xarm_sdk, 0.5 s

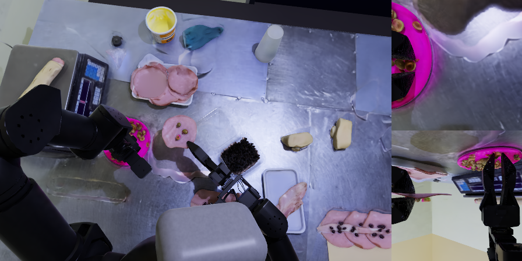R 356 69 108, 61 79 -1, 0 0 100, 4. L 311 273 18, 0 0 -100, -79 62 0, 17. Camera 154 20 991, 28 4 -96, 14 -99 0
right.set_servo_cartesian([356.2, 69.3, 108.3, 90.3, -0.1, 142.3])
right.set_gripper_position(34)
left.set_servo_cartesian([311.4, 273.1, 17.8, -179.9, 0.2, -128.1])
left.set_gripper_position(154)

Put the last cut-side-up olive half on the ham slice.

right.set_servo_cartesian([356.4, 69.0, 108.2, 90.3, -0.1, 142.2])
right.set_gripper_position(0)
left.set_servo_cartesian([311.2, 273.2, 33.1, -179.9, 0.3, -127.9])
left.set_gripper_position(130)
